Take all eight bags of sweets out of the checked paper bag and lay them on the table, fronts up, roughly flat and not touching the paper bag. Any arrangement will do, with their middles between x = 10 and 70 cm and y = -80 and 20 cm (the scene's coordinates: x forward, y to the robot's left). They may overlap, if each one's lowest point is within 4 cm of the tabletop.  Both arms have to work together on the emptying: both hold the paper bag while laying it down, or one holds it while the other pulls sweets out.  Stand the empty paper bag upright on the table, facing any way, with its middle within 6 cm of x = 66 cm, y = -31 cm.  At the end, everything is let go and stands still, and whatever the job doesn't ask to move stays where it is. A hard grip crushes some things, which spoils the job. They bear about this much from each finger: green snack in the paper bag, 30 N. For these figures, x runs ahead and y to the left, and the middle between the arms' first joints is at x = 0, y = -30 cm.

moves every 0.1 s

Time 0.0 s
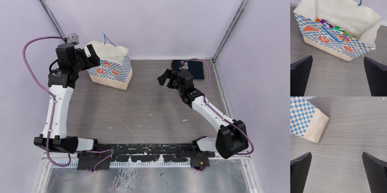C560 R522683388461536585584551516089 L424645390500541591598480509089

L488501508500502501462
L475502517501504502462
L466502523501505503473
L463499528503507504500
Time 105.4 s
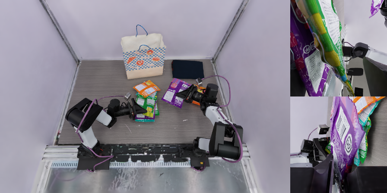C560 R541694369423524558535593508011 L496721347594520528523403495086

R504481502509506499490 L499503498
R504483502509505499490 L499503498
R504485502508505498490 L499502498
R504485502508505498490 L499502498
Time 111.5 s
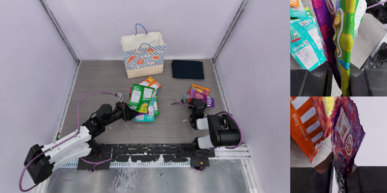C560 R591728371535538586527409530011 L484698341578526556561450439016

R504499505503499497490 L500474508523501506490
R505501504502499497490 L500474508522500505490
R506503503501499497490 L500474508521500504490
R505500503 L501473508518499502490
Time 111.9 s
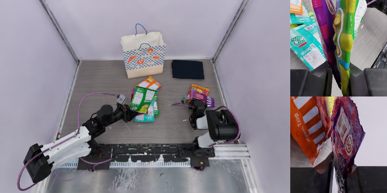C560 R592731371535538586526408530011 L484699341578527556562465430016

R503497503502499498490 L501473509532504513490
R501495503502499498490 L501473508547508524490
R501496503 L501473509561511534490
R502497502 L500474509568513539490
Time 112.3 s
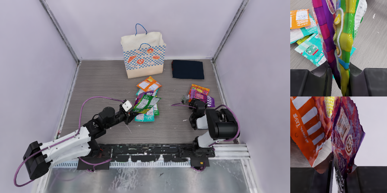C560 R592730372534537586525408529011 L485698340580527554554509416016

R502498502 L497474512571513541490
R502498501 L495475514573512542490
R501499501 L494476515555506529490
L495480512537501515490
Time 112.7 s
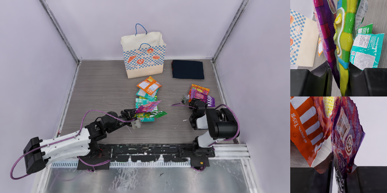C560 R593730372534536587524407529011 L486695341580526554523570433016

L495483511520497504490
L496485509512496498490
L497486507507496496490
L498487505505497494490
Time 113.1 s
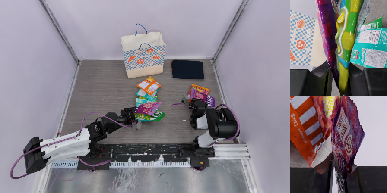C560 R593730372534536587524407529011 L485694342578525557518579441016

L499489504504497494490
L500490502502498494490
L500490501502499495490
L501492500501499496490
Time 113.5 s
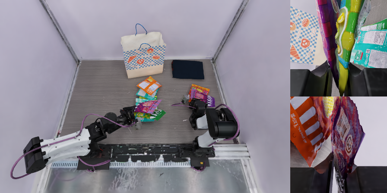C560 R593730372534536587524407529011 L484692343578520560522580444015

L501495500
hold
L500503499
L500504499
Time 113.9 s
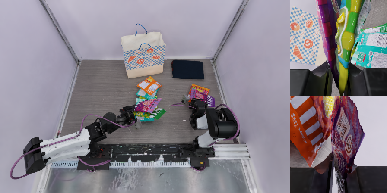C560 R593730372534536587524407529011 L484690344578518561524580445015

L500504499
L500504499
L500503499
L500503499
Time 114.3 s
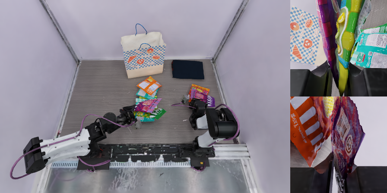C560 R593730372534536587524407529011 L484690344578518561525579445015

L500503500
L500503500
L500503500
L500503499
L500503499
L500502500
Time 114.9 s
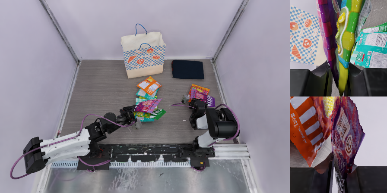C560 R593730372535536587524407529011 L484690344577519560524579444015

hold
hold
hold
hold
R500499500501500500540 L488503509500496502490
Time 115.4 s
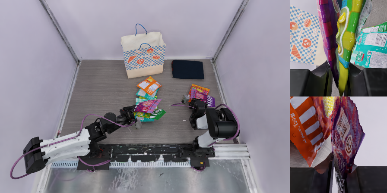C560 R593730372535536587524407529013 L484691344577519560524579444015

R500498500501500500540 L476506518500491504490
R500498500500500501540 L466508525500487506490
R495497487498500501538 L460509528501484507490
R490496475496500502534 L459509527502484508490
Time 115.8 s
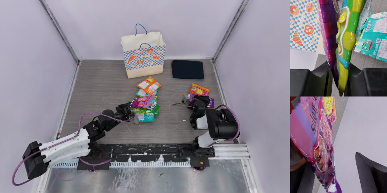C560 R593728372535535587524407528074 L475693351568523569528580446015

R487496463494500503520 L459510527502485509490
R486495459493501507500 L457510528502484509490
R490499459490504509500 L457509529502484509490
R493501461488505510500 L459508527502485509490
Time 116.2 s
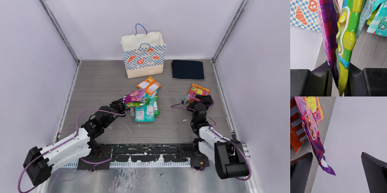C560 R588716364533529590529406519085 L462696359554527580531582451015

R496499469489506511500 L460509527502485509490
R499493477490507512500 L460510527502485510490
R500489481492507513500 L460509528502485510490
R500486484495507514500 L459505529504485509490
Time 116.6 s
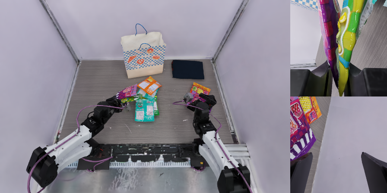C560 R587705360534530589541410514085 L450702367538534586531583454015

R498484485497506514500 L459501530505484508490
R498481486498506514500 L460498530506484507490
R498490489503509524500 L460497531507484507490
R499502491506513535500 L459495532507484508490
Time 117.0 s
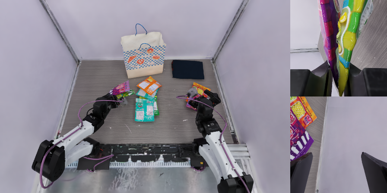C560 R586695359535529589556417505085 L438707375521538590531585457015

R499513492509515543500 L459492532508484508490
R498516493511516548500 L459490533508484508490
R495513495513515550500 L459486534509484508490
R493510497515515552500 L459483537510484508490
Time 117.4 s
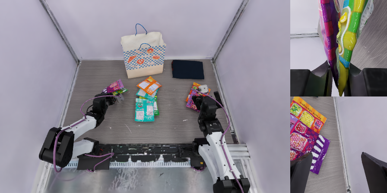C560 R587695359538532587583448483085 L426714381504542591530586459015

R491509498517515554500 L460481539511486508490
R490509498518515556500 L461482539512488508490
R488508498517513553500 L465483535511491507490
R477511505508505545500 L467489533510494507490
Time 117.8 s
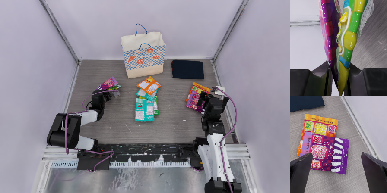C560 R588693359539532586592496460085 L414718389490542590528588462015

R464514511500496537500 L468493533509497508490
R463515512496491526500 L475491530509499507490
R459518513492488524500 L476499528506501507490
R458518512492486523500 L477506527504503508490
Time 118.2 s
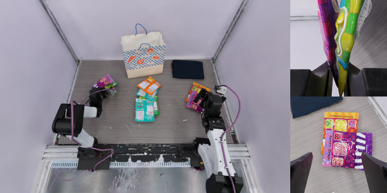C560 R580695363525540588591520464085 L406721396485537592526591467014

R465513509493488519500 L481506523503504507490
R462513510493487520500 L478513522500504508490
R459512511493486521500 L477520520498504509490
R464507510494488518500 L481519517497504508490
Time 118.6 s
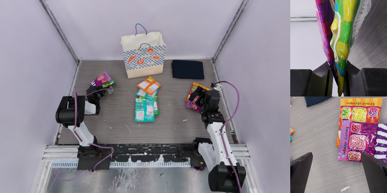C560 R572700367510550586590533471085 L400724402485533593522593471014

R460505513495486519500 L487515510496503507490
R457505514495485521500 L496510503495504506490
R451506517495484524500 L500506502495504505490
R448507519494483526500 L500507501495503504490
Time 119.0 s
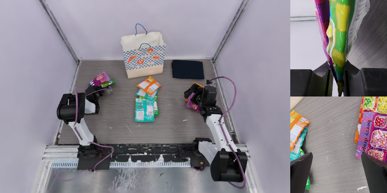C560 R562703373491556583585547477085 L397726404484533593520594471013

R447505519494482527500 L500508501495503504490
R447502519494482528500 L500508501495503504490
R446500519495482528500 L500508501495503503490
R445499518495481528500 L500509499495502502490
